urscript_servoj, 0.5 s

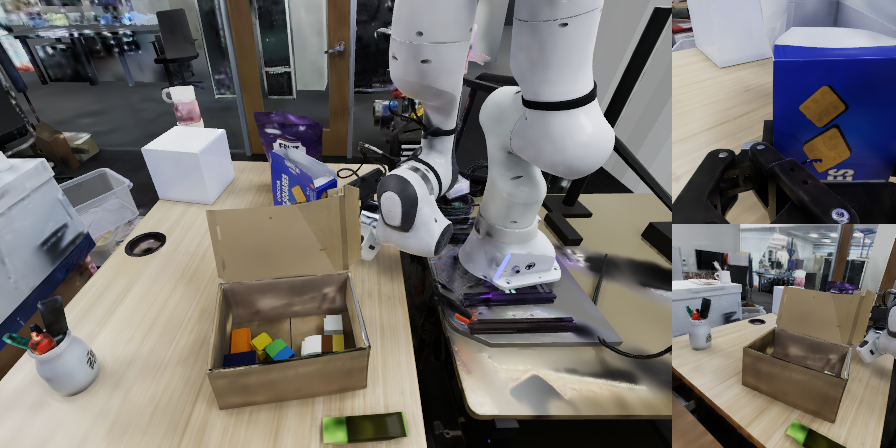R joints 16 14 -3 -166 -126 102 3, 413 -118 64, 72 -67 -20, -68 -73 -1, 71. Camera 370 591 537, 0 -80 -60, -100 0 0
servoj([0.2737, 0.2419, -0.0563, -2.8919, -2.1916, 1.7840, 0.0572])
rq_move(48)

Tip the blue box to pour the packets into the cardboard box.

servoj([0.2062, 0.1373, -0.1089, -2.8208, -2.4255, 1.9638, 0.3638])
rq_move(49)
